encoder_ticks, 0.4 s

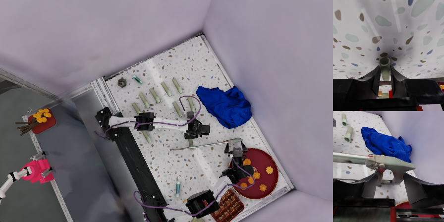R joints -3 133 88 27 -64 -34, 572 -194 107, 48 87 -13, 85 -42 30, 70. L joints -38 147 134 -75 0 -103, 380 -37 18, 2 -1 -100, 91 -42 2, 25. Camera 219 -13 1434, 9 13 -99, 84 -54 0
2010,3556,3044,2360,1323,1663,70,1615,3726,3570,1193,2044,871,25

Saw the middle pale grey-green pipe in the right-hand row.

2022,3551,3017,2367,1325,1660,30,1615,3720,3552,1207,2041,871,0
